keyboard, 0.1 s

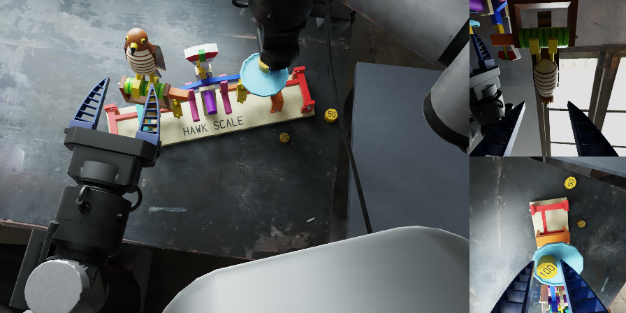R 57 720 382, 1 100 0, 11 0 -99, 37. L -149 617 283, 18 1 98, -98 -2 18, 60. Camera 869, 0 96 29, 100 0 0

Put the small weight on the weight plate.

R> r6 w1 x1
